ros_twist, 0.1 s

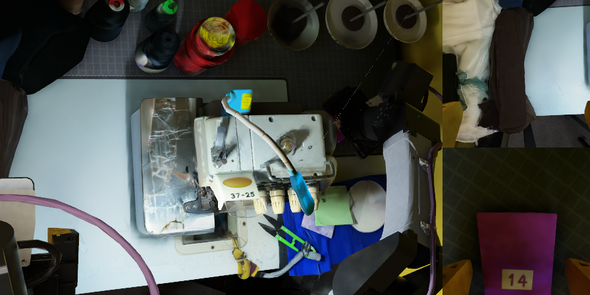R 458 -404 18, 15 -22 -96, -79 -61 1, 67. L 278 205 301, 46 0 -89, 2 -100 1, 93. Camera 306 215 951, 10 -36 -93, -2 -93 36

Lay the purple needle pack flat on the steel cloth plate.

right_twist: {linear: {x: 0.000, y: -0.004, z: -0.001}, angular: {x: 0.00, y: 0.00, z: 0.00}}
right_gripper: {position: 0.062}
left_twist: {linear: {x: 0.000, y: 0.000, z: 0.000}, angular: {x: 0.00, y: 0.00, z: 0.00}}
left_gripper: {position: 0.093}
